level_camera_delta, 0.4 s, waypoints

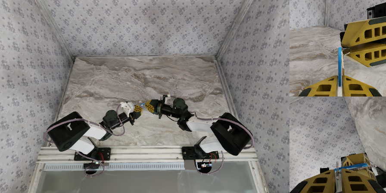R 7 780 405, -93 10 35, -3 94 -35, 5. L -31 810 393, 84 7 53, 54 -15 -83, 2. Camera 947, -1 86 51, 100 1 0

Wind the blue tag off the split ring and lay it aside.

R502492484517505510495 L494496498503538501498
